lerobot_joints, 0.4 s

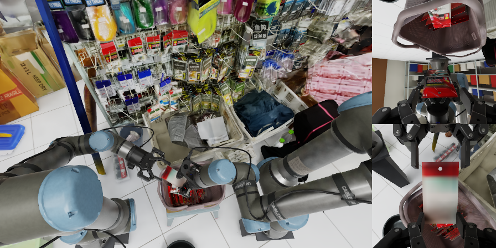R joints 5 -74 -148 -24 79 29, 155 0 512, 19 42 -89, 89 -45 -3, 59. L joints -81 -86 -138 -108 40 -23, 194 74 547, -44 -84 -32, 89 -45 -2, 77. Camera -102 4 1380, 54 -3 -84, -6 -100 0
{"right_j1.pos": 4.7, "right_j2.pos": -74.4, "right_j3.pos": -148.3, "right_j4.pos": -23.9, "right_j5.pos": 78.7, "right_j6.pos": 29.2, "right_grip.pos": 67, "left_j1.pos": -81.4, "left_j2.pos": -86.2, "left_j3.pos": -138.5, "left_j4.pos": -108.2, "left_j5.pos": 40.3, "left_j6.pos": -23.5, "left_grip.pos": 87}

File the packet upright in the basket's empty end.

{"right_j1.pos": 4.7, "right_j2.pos": -74.4, "right_j3.pos": -148.3, "right_j4.pos": -23.8, "right_j5.pos": 78.8, "right_j6.pos": 29.2, "right_grip.pos": 51, "left_j1.pos": -81.6, "left_j2.pos": -86.5, "left_j3.pos": -138.4, "left_j4.pos": -108.1, "left_j5.pos": 40.2, "left_j6.pos": -23.5, "left_grip.pos": 50}
